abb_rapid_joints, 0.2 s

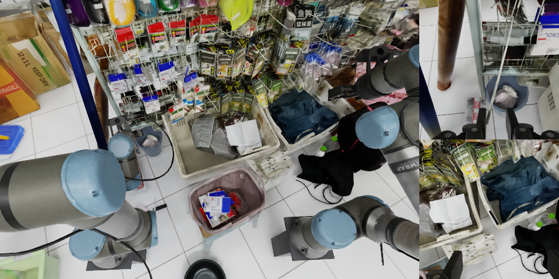R joints -73 -55 -112 -79 83 15, 373 -442 794, 44 0 -90, 1 -100 1, 88. L joints -81 -91 -152 14 97 -7, 444 353 498, 64 21 -74, 31 -95 0, 24. Camera -112 28 1367, 51 -3 -86, -4 -100 1
T_ROB_R: MoveAbsJ [-72.7,-55.1,-112.1,-78.9,83.3,15.3], vmax, fine, tool0;
T_ROB_R: g_MoveTo 87.6;
T_ROB_L: MoveAbsJ [-80.5,-91.1,-152.4,14.3,96.6,-6.7], vmax, fine, tool0;
T_ROB_L: g_MoveTo 23.6;

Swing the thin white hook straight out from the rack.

T_ROB_L: MoveAbsJ [-84.1,-93.0,-151.6,16.0,99.5,-9.7], vmax, fine, tool0;
T_ROB_L: g_MoveTo 24.3;
